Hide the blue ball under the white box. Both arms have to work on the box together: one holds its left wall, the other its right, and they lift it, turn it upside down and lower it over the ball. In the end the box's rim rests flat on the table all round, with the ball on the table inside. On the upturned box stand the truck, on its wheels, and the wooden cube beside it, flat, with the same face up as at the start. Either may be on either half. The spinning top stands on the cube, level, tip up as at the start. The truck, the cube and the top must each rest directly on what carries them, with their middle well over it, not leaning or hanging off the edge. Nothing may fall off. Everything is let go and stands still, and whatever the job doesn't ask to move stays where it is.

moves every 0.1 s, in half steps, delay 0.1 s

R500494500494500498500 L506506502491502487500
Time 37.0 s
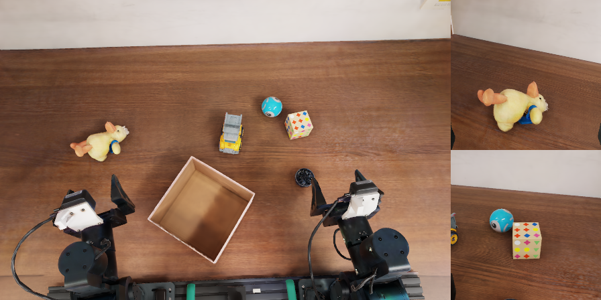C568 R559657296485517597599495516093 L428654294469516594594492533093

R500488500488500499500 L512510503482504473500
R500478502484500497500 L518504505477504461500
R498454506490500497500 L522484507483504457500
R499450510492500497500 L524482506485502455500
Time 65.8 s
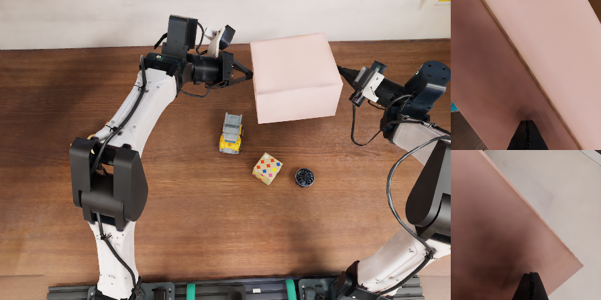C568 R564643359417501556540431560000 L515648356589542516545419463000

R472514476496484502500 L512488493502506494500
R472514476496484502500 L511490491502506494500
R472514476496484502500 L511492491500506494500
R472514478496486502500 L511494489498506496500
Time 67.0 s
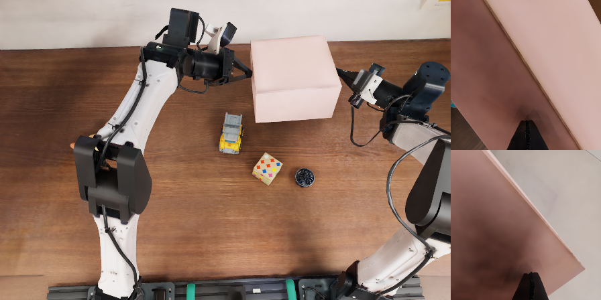C568 R563646359417503556538430560000 L515648357587547513548421462000

R480558505525490478500 L534538506529536512500
R481558511527490480500 L536550506529534510500
R481560515521492485500 L534566504522528507500
R479560517519492489500 L532574502516522505500
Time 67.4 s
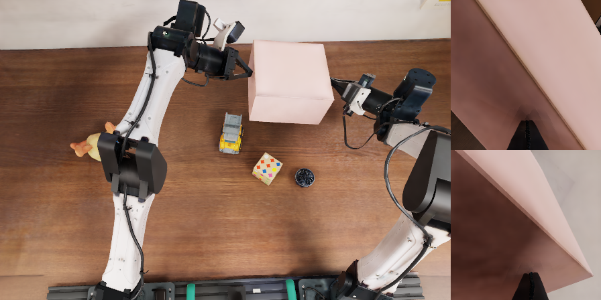C568 R564658361417507556531422555000 L516654361584554507549431447000

R477562510514492493500 L530586492506516502500
R474566504510490495500 L527590488502512500500
R474546498506490498500 L523576476494510500500
R472538494506488500500 L522556471492508499500
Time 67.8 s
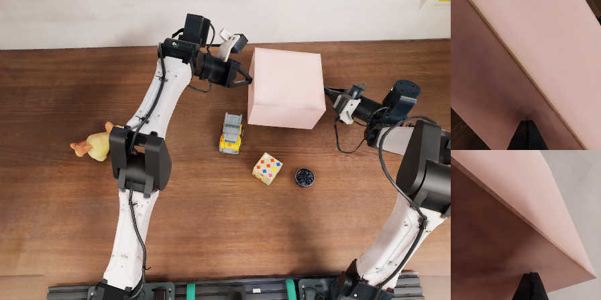C568 R565670363418508557528419551000 L517666364583556508548437439000

R472534496508488499500 L525542476496508496500
R470536494504488500500 L524538472494508494500
R469536492500488502500 L524528472496508494500
R472520494504488500500 L524524472494508494500
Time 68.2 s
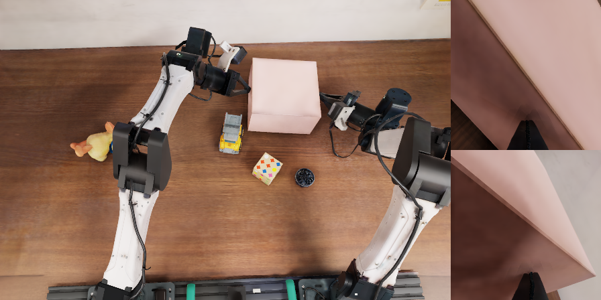C568 R565678363418508557528418550000 L516676364582557507549437440000

R471522492500488502500 L526516470494508494500
R471520492498488502500 L526510470494508494500
R469520490496488502500 L524510468492508495500
R477518491496492502500 L516510471492506497500
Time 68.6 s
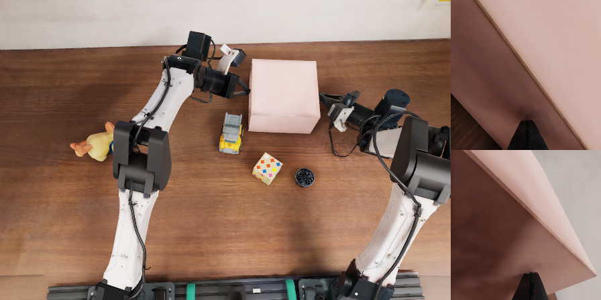C568 R565679363418506557526416548000 L516680364582556508549438439000

R486520495494496502500 L508512475490504499500
R496520496494498502500 L498514476490504501500
R508520497494500500500 L489514479490502503500
R514476499 L480486471491498511500
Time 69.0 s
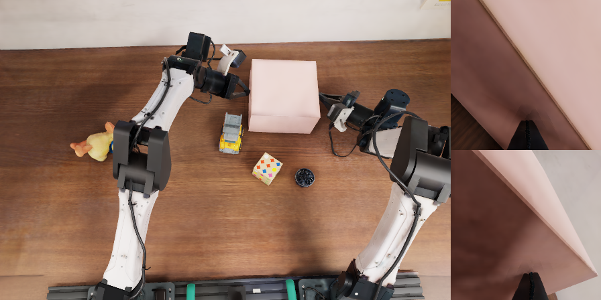C568 R565680363418506556526416548000 L516680364582556507548438439000

R522430501 L472456466493492518500
R520394503502504500500 L476448466498488526500
R520370507510506495500 L478440475506484528500
R520382507506508498500 L481452481506482526500
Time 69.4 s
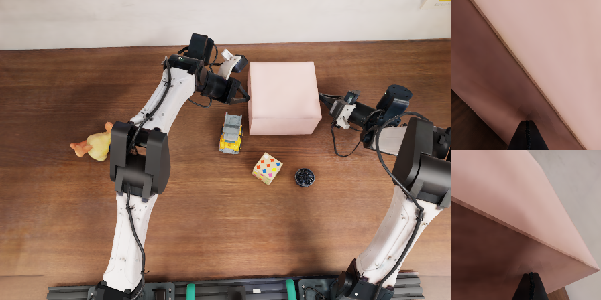C568 R564676362416509554528422556000 L516678358577563505554439442000

R518406505504508498500 L479468485501482522500
R518428507504508498500 L477480491501482518500
R512438505498510498500 L475480492501482516500
R506442504496510498500 L473474490501480516500
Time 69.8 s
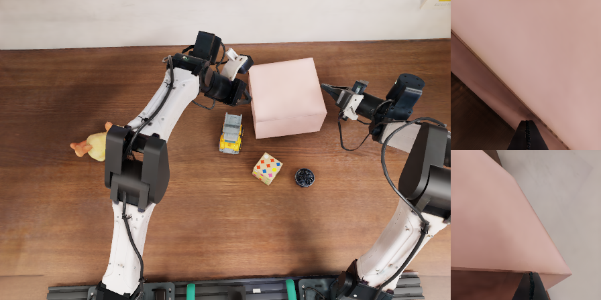C568 R564666362417510554529424558000 L517675354571570509561446442000

R504444506496512498500 L467474492501480518500
R509450507496514498500 L462478496503478518500
R512458507494516498500 L458484499501478518500
R512464507492518499500 L458490497501476518500
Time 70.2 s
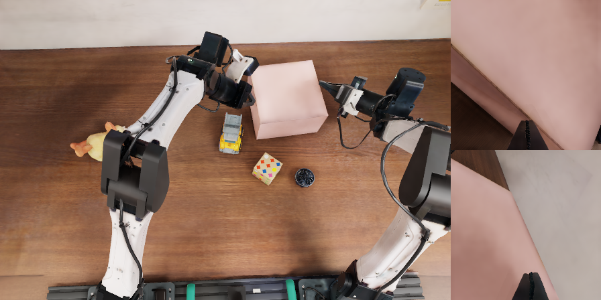C568 R561661361416511553529426561000 L518672351567573512564450442000

R512466505490518499500 L458488497501476518500
R514470505492518499500 L460488501501478516500
R518476505496516496500 L460488507501482512500
R522484505498516496500 L459492511499484510500
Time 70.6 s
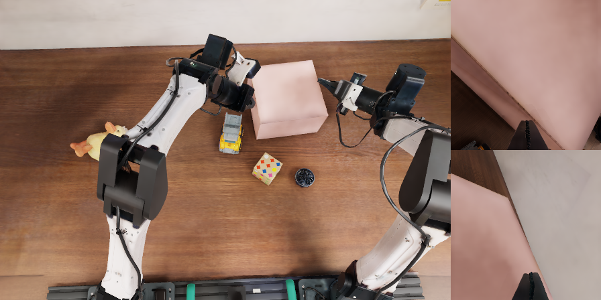C568 R560659361417513554530429564000 L518671349563577515569455443000

R522486505498514496500 L459494511499484508500
R522486505500514496500 L461494511499484508500
R522484505500514496500 L461492511499484508500
R520486503500512498500 L466492506498488506500
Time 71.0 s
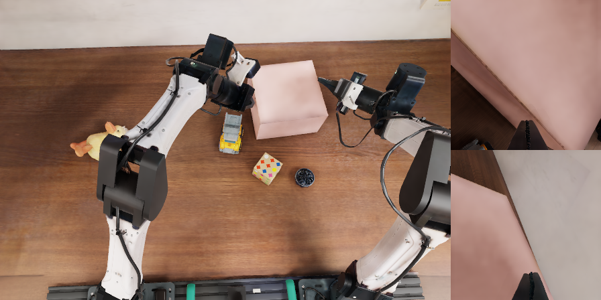C568 R560658361417514555531430564000 L518671349561577516570456444000

R516494501498508500500 L472494506498490504500
R508502499 L480500505500494502500
R508504499 L488506503
R508500499 L496504500
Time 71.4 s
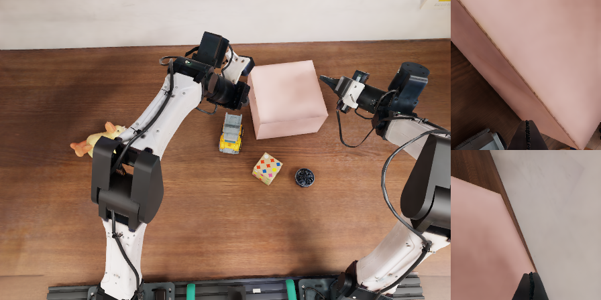C568 R561657362420515558533430563000 L514670350558579518574457448000

R506500500
hold
hold
hold
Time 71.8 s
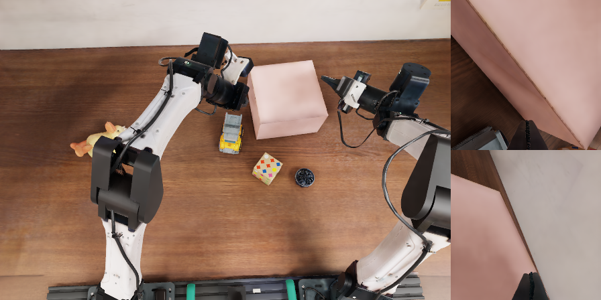C568 R562657362420515558533430563000 L513671350558579518574458448000

hold
R500500500502500500540 L499492484507492510540
R498500500502500500540 L496484468511484519540
R498500500500500500540 L491476452516478527540
R498500500498498500540 L495468448520474529540
R500500500500498500539 L487476447522470531540
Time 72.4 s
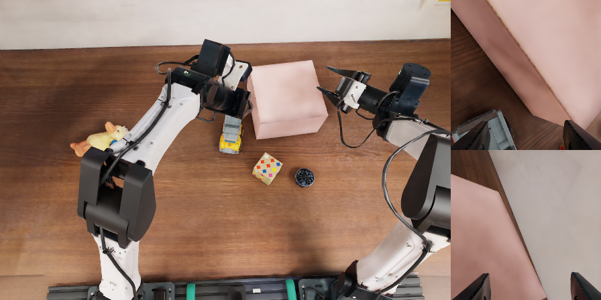C568 R562657362420514559533429563059 L512668345550582528581467451058

R500498500500500500519 L473484450522466531520
R500496502502500498505 L463494452522464529505
L459496455524462527500
R488492501492502501500 L459512455526462524500
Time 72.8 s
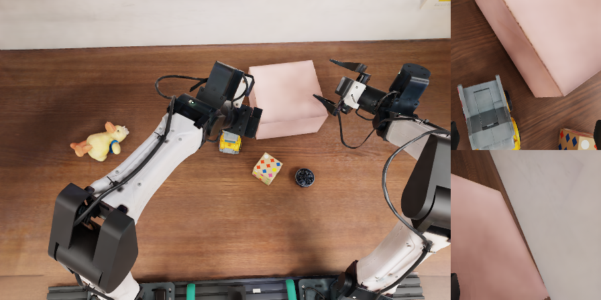C568 R562657361420515558533430563088 L509663335535582544590483459087

R478484499482506501500 L461528454528462522500
R470476500478508501500 L459550453527460520500
R466470500478510499500 L457564451527460518500
R472478504484508499500 L464550466519468515500
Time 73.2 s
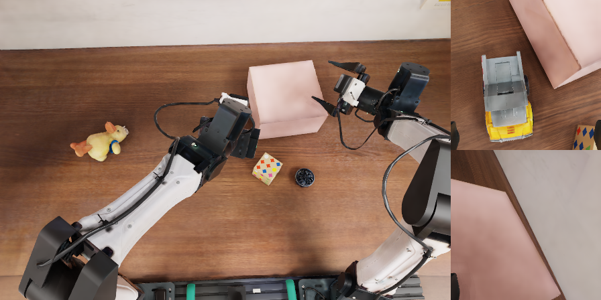C568 R560656360421520558536438570088 L505667327521576562596496473087

R474480502484510499500 L473528484509478511500
R474482498478512499500 L484506501507486508500
R465480490474512498500 L494498502504492504500
R463478488474512498500 L498502498502496504500
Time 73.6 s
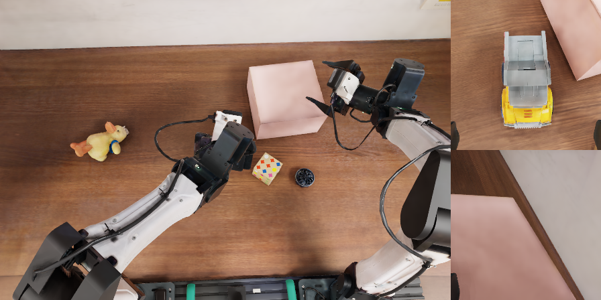C568 R555655358424528558539448576088 L501671324512573567598501482087

R467480486474512496500 L502504498
R469482482472514496500 L502506496
R471480480474514494500 L502506496
R472478478476514494500 L502506498
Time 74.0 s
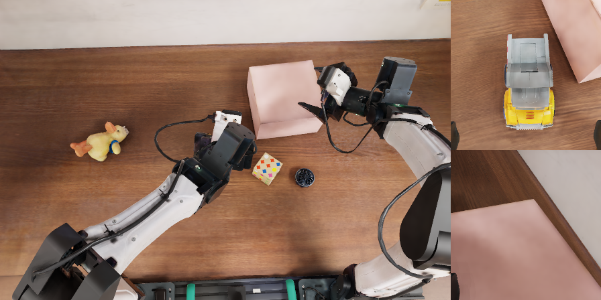C568 R550654353427539556542462582088 L500671325510572568599502483087

R474478474478512493500 L500506498
R476480471475512492500 L500506498
R476482466475512490500 L500506498
R478480463477512489500 L500506498
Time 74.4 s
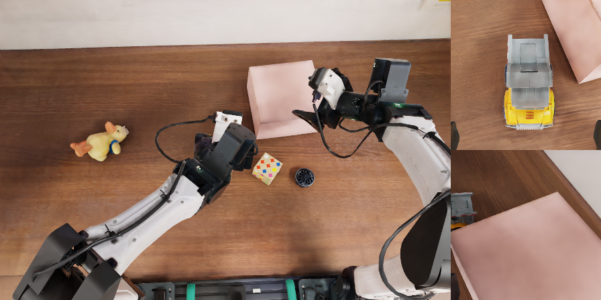C568 R545653345431551551545476586088 L500671324510572569599502484087

R481478459479514487500 L500506500
R483480457479514487500 L500506500
R485482453477514487500 L500506500
R489488449475512486500 L500506500
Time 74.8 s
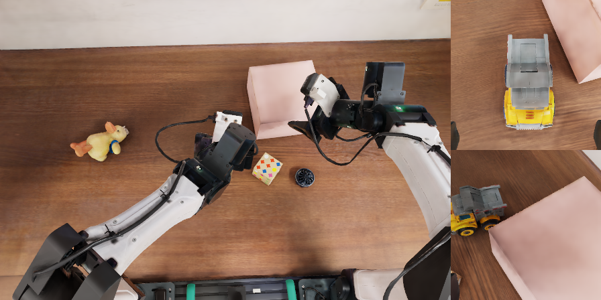C568 R542651336437563546548486586088 L500671324510572569599502484087

R489494449477512483500 L500506500
R489496451481512483500 L500506500
R487508453481512483500 L500504500
R487524451477512481500
